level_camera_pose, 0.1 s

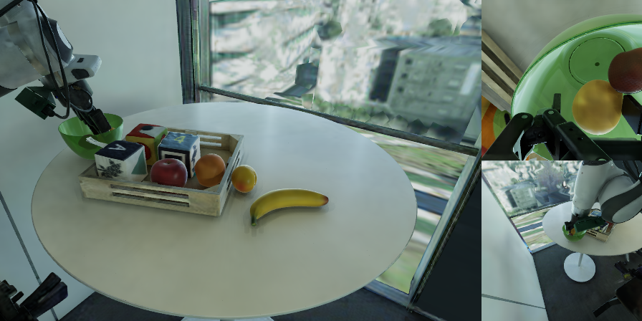R -353 348 724, 23 94 25, -74 1 67, 65. Camera 398, 2 50 87, 100 -3 0
R412587431523594525426501567065

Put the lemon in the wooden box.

R412591435523594526426500567064
